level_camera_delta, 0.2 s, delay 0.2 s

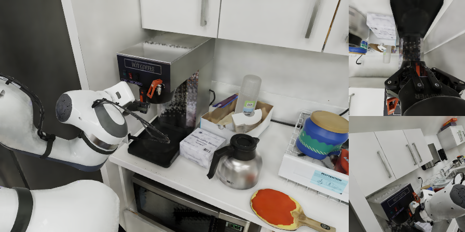R -111 431 750, 45 43 78, -87 0 50, 25. Camera 703, 0 54 84, 100 0 0

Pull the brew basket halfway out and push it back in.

R507501514499497501475
